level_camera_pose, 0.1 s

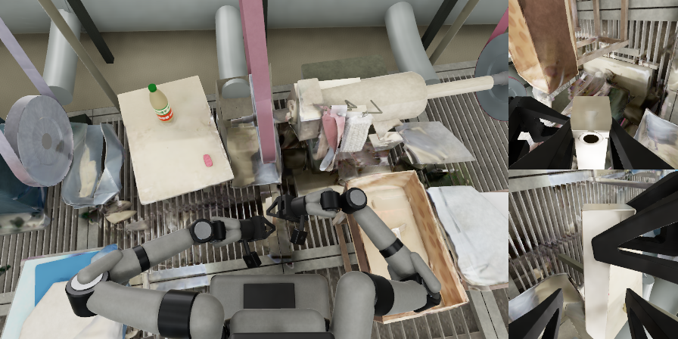R 45 1061 279, -71 71 -1, -71 -71 0, 52. L 26 1065 232, 70 69 17, -70 71 -1, 27. Camera 1263, -2 93 38, 100 2 0
R511765320429571499429429500052 L507766308570569517430571499027

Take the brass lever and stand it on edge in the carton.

R510767320429570499430429501012 L507766308570569517430571499000
